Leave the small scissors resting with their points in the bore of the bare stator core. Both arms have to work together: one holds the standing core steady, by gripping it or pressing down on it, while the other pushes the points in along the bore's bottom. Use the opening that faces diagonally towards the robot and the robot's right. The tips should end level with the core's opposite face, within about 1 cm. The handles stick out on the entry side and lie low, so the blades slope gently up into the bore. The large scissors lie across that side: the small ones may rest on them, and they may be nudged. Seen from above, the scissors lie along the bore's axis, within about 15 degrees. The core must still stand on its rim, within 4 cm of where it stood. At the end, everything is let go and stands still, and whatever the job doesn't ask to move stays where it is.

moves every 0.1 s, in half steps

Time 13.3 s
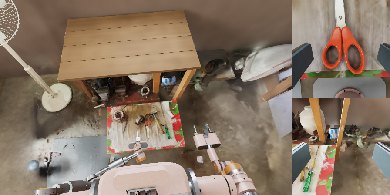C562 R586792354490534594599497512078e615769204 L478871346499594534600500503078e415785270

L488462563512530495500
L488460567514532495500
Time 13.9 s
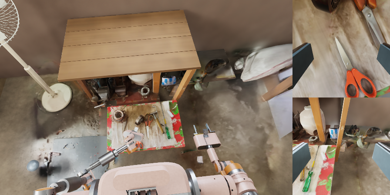C562 R586792354490534594599497512078e615769204 L475859366518588544594498466078e401783278

L488458567514532495500
L484460567514532497500
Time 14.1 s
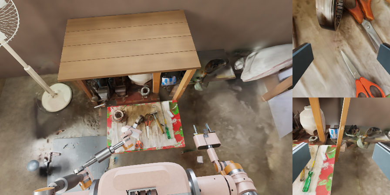C562 R586792354490534594599497512078e615769204 L474855373524586545589499455078e396781282

L488458569512534497500e464480537
L486464561510528497500e477482528
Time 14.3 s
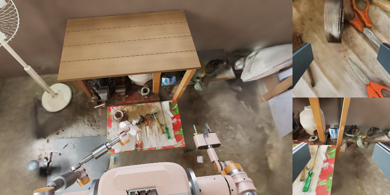C562 R586792354490534594599497512078e615769204 L473851379531583546583501444078e392779286

L489468553509520495500
L495482528504512496500
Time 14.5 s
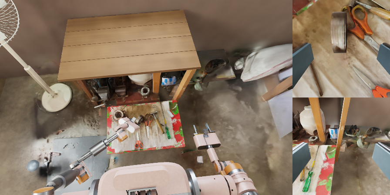C562 R586792354490534594599497512078e615769204 L472848384535582546579501438078e391778289

L495494512
hold
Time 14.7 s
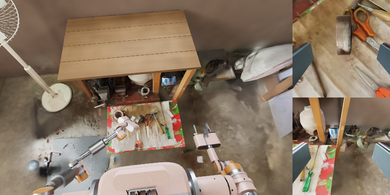C562 R586792354490534594599497512078e615769204 L471847385536581546578501438078e390777290

hold
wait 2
R492510501498500502500e496504504
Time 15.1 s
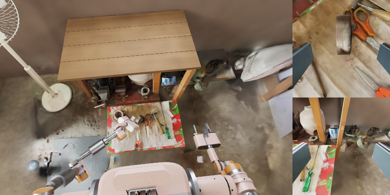C562 R586792354490534594599498512078e615769204 L471847385536581546578501438078e390777290

R468542503491500509500e485514513
R429586504480498518500e471530529
